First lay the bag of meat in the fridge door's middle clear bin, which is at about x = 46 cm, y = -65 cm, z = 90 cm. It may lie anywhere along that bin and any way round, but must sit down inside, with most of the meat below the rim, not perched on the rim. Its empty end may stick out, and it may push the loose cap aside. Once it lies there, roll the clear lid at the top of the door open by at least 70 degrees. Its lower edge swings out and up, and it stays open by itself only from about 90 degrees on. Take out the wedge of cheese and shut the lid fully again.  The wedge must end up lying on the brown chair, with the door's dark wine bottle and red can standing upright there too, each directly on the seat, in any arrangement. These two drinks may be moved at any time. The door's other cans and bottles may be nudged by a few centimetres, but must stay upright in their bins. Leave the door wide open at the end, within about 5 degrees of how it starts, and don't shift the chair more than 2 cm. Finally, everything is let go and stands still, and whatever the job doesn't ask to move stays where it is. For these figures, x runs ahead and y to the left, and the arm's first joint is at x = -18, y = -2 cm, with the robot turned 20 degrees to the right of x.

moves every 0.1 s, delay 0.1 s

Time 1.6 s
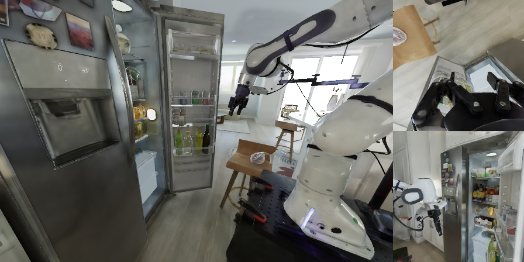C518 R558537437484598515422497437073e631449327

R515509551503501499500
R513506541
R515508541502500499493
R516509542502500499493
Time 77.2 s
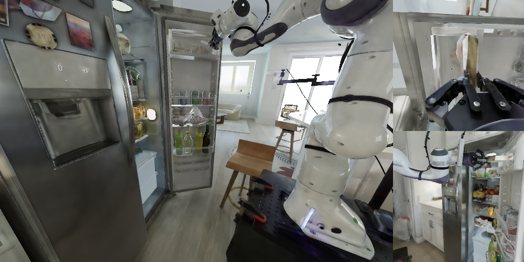C518 R525423504476509597504600492020e606446355

R497501503
R498500502
hold
hold
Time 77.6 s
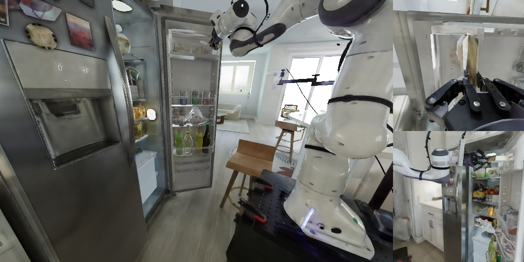C518 R524424504476508597504600492020e606446356

hold
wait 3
R511511495497502500490
R522521491496505500490
R532530486494507499490
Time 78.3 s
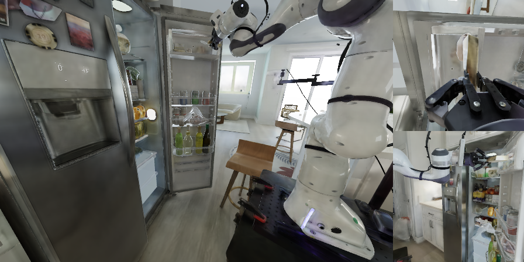C518 R525424505477508597504600492020e607446355

R531529483494506499490
R531534479493507499490
R529539477492508500490
R529546476491509500490
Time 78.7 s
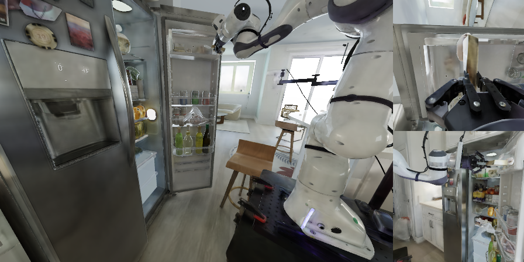C518 R532431504483512598503599488020e610446353

R522538478493506499490
R521540479493506499490
R521543480493507499490
R522549480492509500490
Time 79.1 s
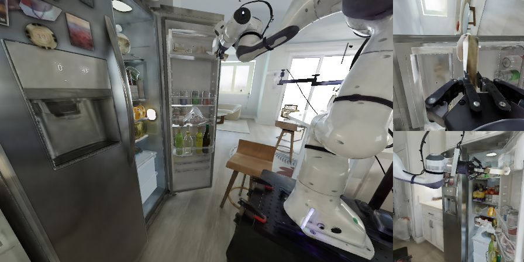C518 R538442501490519598502598481020e615446349

R518541481494507500490
R518542481494508499490
R520543481494508499490
R521548480493509499490
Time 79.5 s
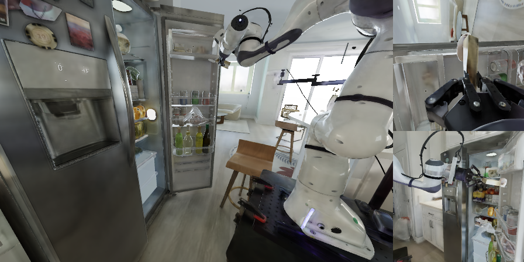C518 R542455500498525597499597475020e616446348

R518539481494507499490
R519539481494507499490e508500484
R520541480494508499490e507500485
R523546480493509499490
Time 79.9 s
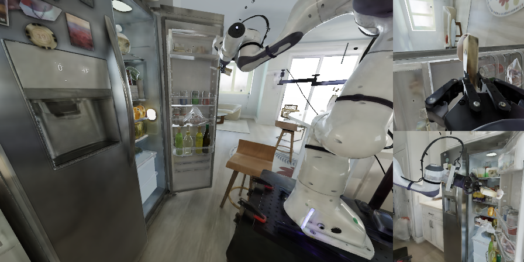C518 R546466498504530595497595470020e617445347

R519539481494508499490
R519539481494508500490
R520541481494508500490
R522546481493509499490
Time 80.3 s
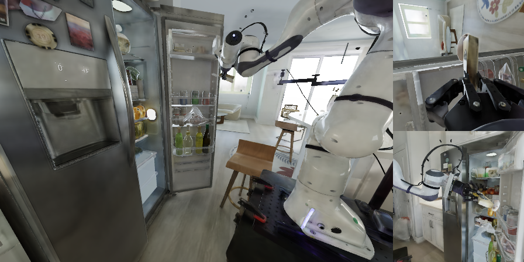C518 R550478496511536593493593465020e616445346

R519538483494507499490
R520539484495507499490
R521541485495508499490
R523547486494509499490
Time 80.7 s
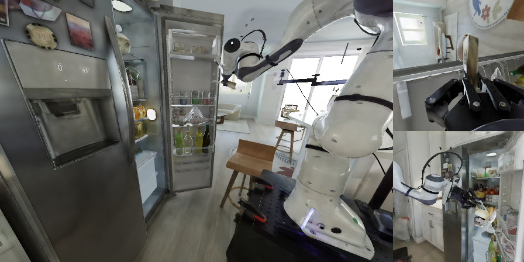C518 R554489495517540590490591461020e616445346

R518538487495507498490
R518539489496507498490
R519541490496507498490
R522546491496508498490
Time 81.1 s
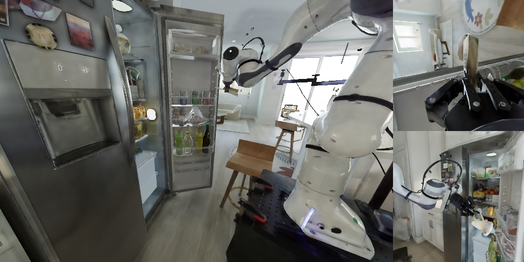C518 R558500493522544587487590457020e615445347

R519537491497506498490
R520537492498506498490
R522538493498506498490
R525544494498507498490
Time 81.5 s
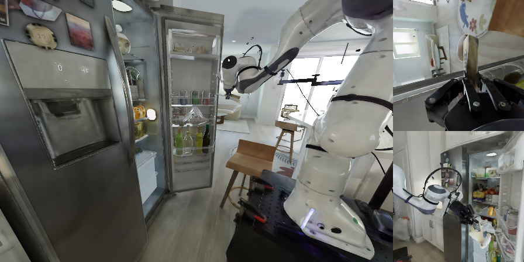C518 R563511493527547584484588456020e612445349

R521536494498505498490
R521537495498505498490
R521538496498505498490
R523543496498506498490
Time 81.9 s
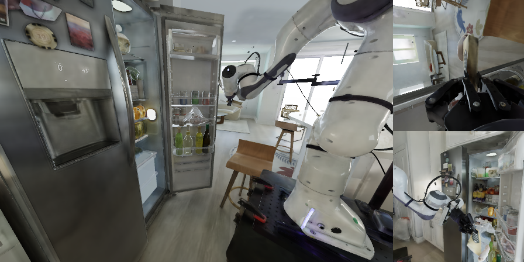C518 R568522494532548582481588455020e609446352

R519536496498504498490
R520537497499504498490
R520538498499504498490
R523543499499504499490
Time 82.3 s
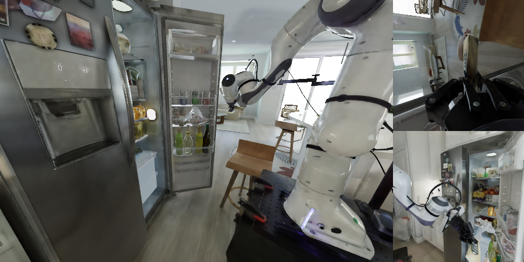C518 R573533495537548579480587456020e605446356

R519536498499503499490
R520538499499503499490
R520539500499503499490
R522542501499503499490
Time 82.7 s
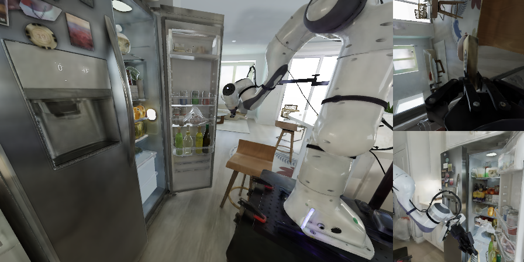C518 R579544496540549578478587457020e601448361

R519535500499503499490
R519536501499503499490
R519536503499503499490
R521540505500504499490
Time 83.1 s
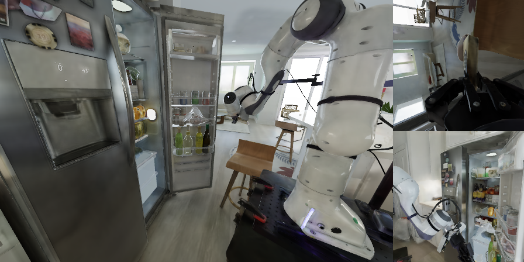C518 R584554497542549576477587457020e597450366

R517532505500503499490
R517535506500503499490
R518536506500503499490
R521540507500504499490
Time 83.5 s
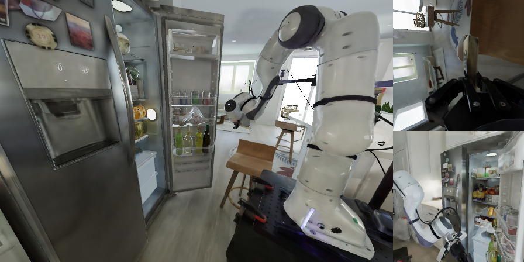C518 R590565499546549574475587458020e591453373

R518533505499503499490
R518535506499503499490
R518536507500503499490
R521540507500503499490
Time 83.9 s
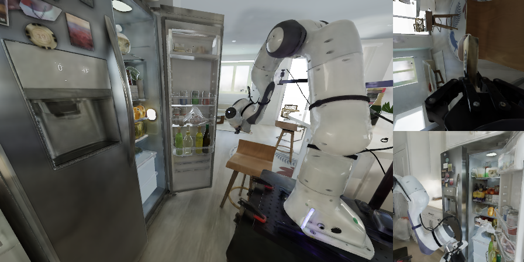C518 R595575500549549573474587459020e587458379

R518534506
R518536506499503499490
R519537506500504500490
R521541507500504500490
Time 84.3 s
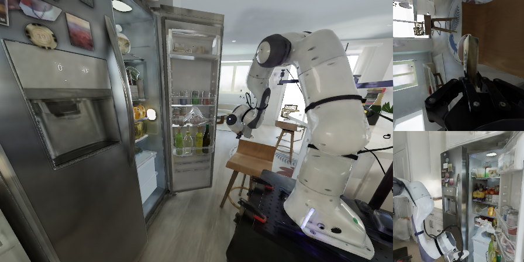C518 R600585502551548571472588460020e583464387

R517534505
R517536506499503499490
R517538506499503500490
R519542507500504500490
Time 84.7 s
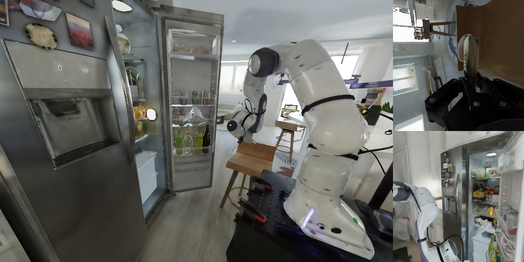C518 R606597504554548569471588462020e579472394

R516535505500503500490
R517537505500503500490
R518539505499503500490
R520542506499504500490
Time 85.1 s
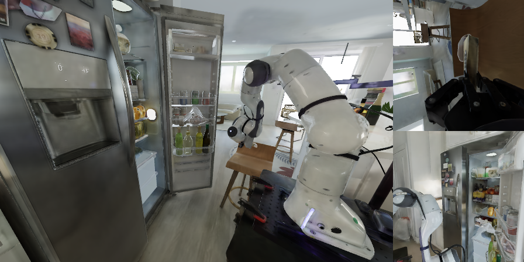C518 R612607506557548567469588463019e577480401

R517535505499503500490
R517537505500504500490
R518539505500504500490
R520543506500504500490e511534523
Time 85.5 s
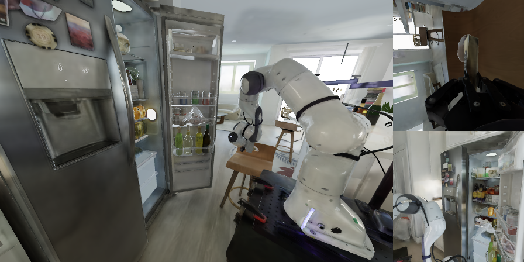C518 R617618508559548565468588464019e578489407

R516533504499504500490e511526518
R517533505500504500490
R516530506500503499490
R512524505
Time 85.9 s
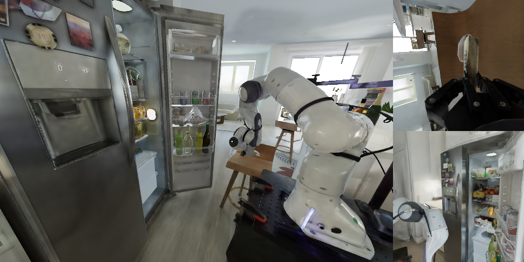C518 R621629510560549563467587464019e579498411

R510524504
R509521504
R508519503
R507514501
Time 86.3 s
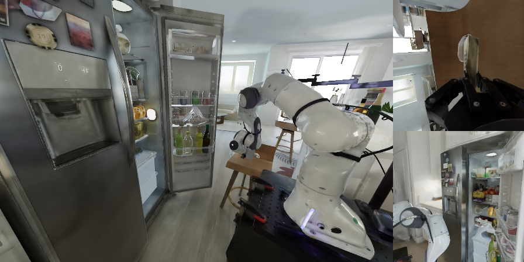C518 R623635512561548563467588464019e580504414

R507512500
R506510500
R506510499
R507510499
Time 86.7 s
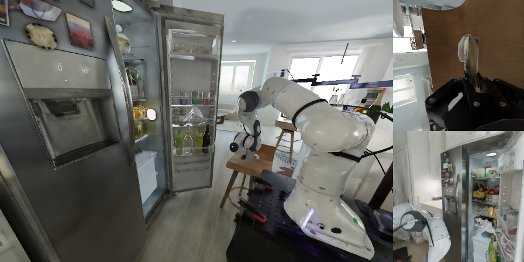C518 R624638514561548563468588465019e581508415

R507510499
R507510499
R506508498
R505506497
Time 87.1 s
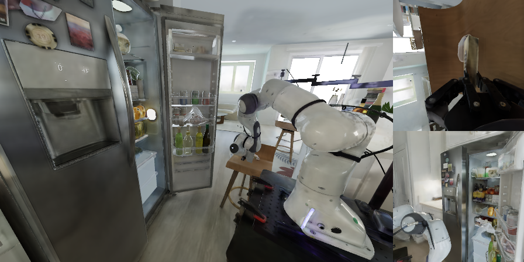C518 R625641515561548563468588465019e581510416

R504504496
R504502495
R504501494
R504501494
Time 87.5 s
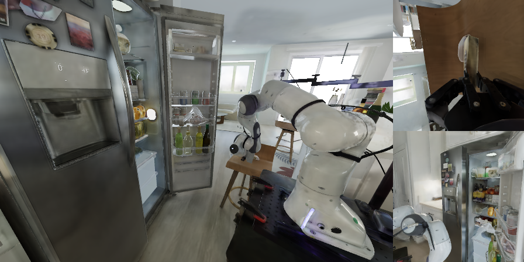C518 R625642515561548563468588465019e581511416

R504500494
R504499495
R503499495
R502499495
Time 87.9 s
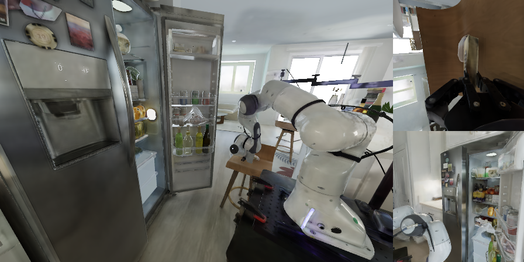C518 R626642515561548563467588466019e582511417

R501499495
R501499495
R501499495
R500499495
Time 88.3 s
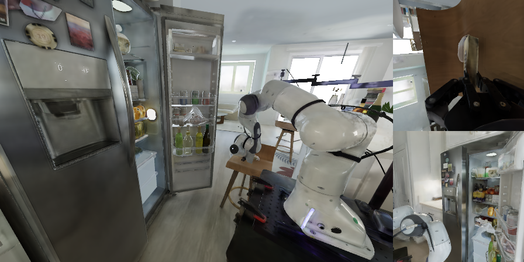C518 R626642515562548563467588466019e582511417

R500499496
R500499498
hold
hold
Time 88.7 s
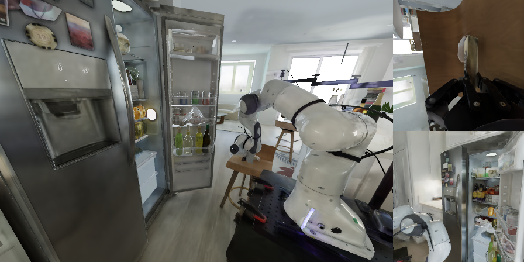C518 R626642513562548562467588465019e583511417

hold
hold
hold
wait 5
R499499501500500500527
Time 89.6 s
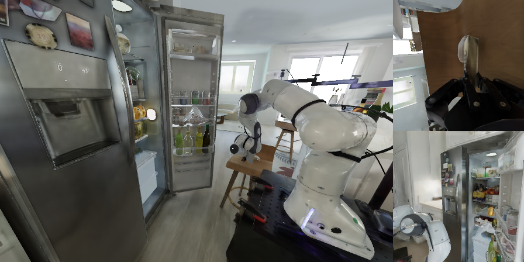C518 R626642513562548562467588465019e583510417

R499500501500500500527
R499500501500500500527
R499500501500500500518
R499501501500500500509
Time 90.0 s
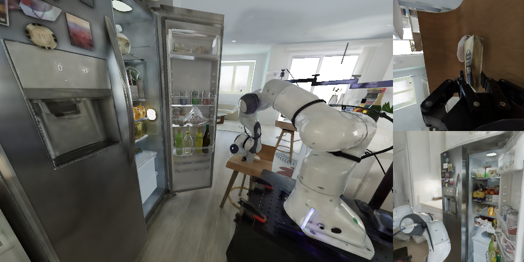C518 R626641513562548562467588465041e583510417

hold
hold
hold
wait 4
R493498494
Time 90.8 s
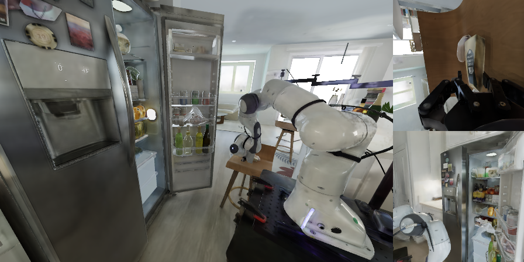C518 R626641513562548562467588465046e582510416

R486495487
R482484481
R480473475
R483450473
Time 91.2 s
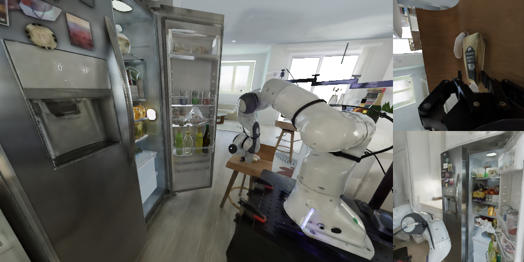C518 R621640512561549562467587464046e580506415

R486432471
R488420470501501499500
R488414469500500499500
R485414470500498499500
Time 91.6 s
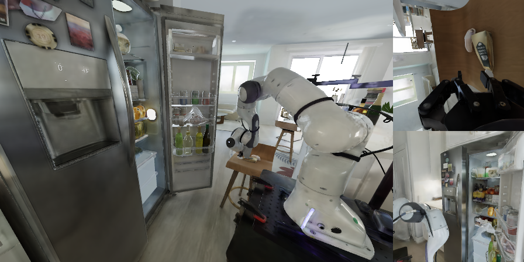C518 R614622508560548564467587465046e578492408

R483416472500496499500
R480418476500493499500
R478419478499492499500
R477420481499490499505
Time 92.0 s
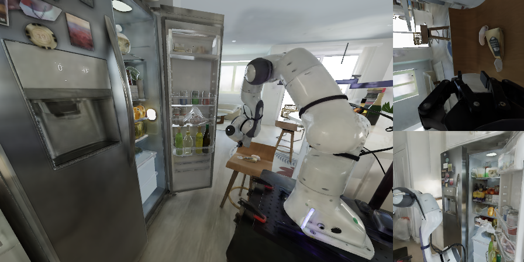C518 R606598506556548567469587463046e581473396

R476421482499489499505
R476422483499489499505
R476423484499489500500
R475424484499489500500
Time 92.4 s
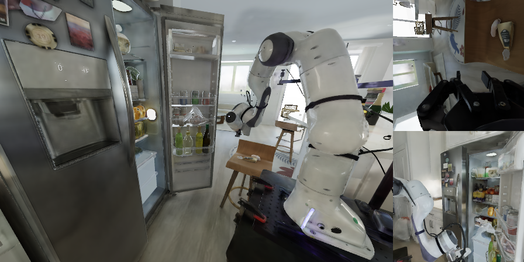C518 R596575505548548573475588459052e588460382

R475425484499489500500
R475425484499490500500
R475426485499490500500
R475427486500490500505
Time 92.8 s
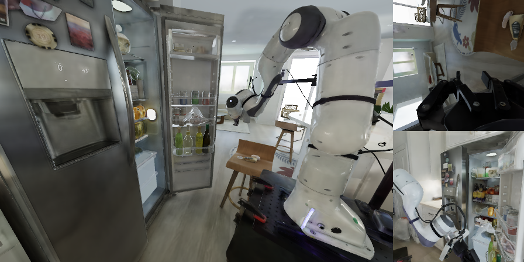C518 R587552504540548578479588457052e597451369

R475428488500489500505
R475429490501489500506
R476429491502489500500
R475429494503490500500
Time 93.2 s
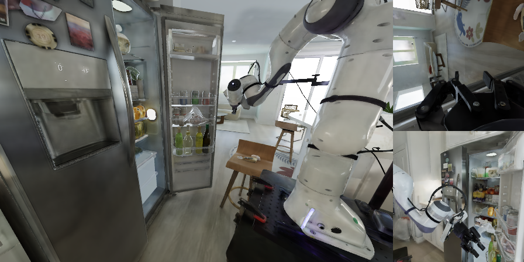C518 R578529503530547583485588456059e605447358

R475428497504490500500
R474428501505490500500
R474427504505490499500
R474428507506490499505
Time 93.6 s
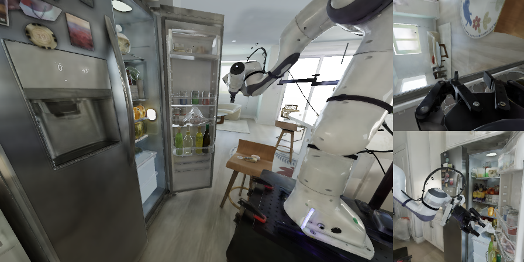C518 R569506502520543588489590458059e611445351

R474427509507490499505
R474428510508490500507
R474428512509490500500
R474428514510490500500
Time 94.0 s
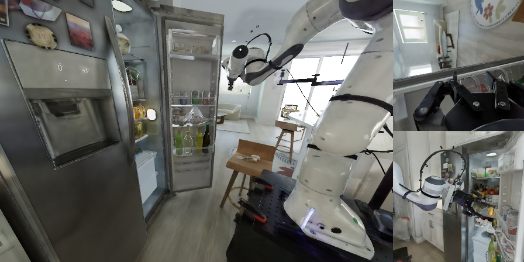C518 R561483504510536593493593465068e614445348

R473428515510491499500
R473428517511491499500
R473428519512491499500
R472429522513491500507
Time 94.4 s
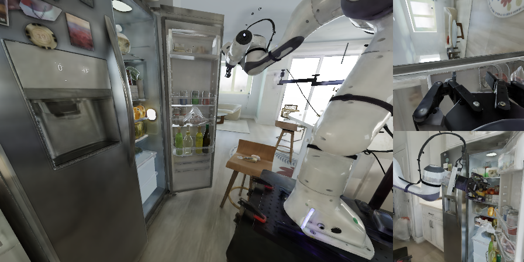C518 R555463506501526596496596474067e614445348

R472431526513491500507
R471431529513491500508
R471431531514491499500
R470430531514491499500
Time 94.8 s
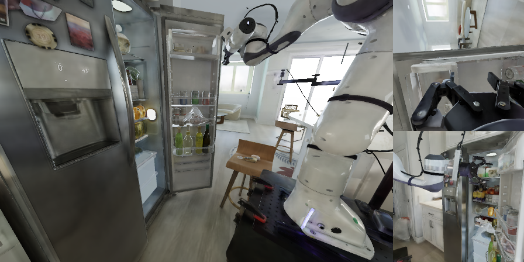C518 R548440509490513599497599487076e611446351

R469430531515491499500
R468429532515491499500
R468429532515491499500
R468429533515491499507
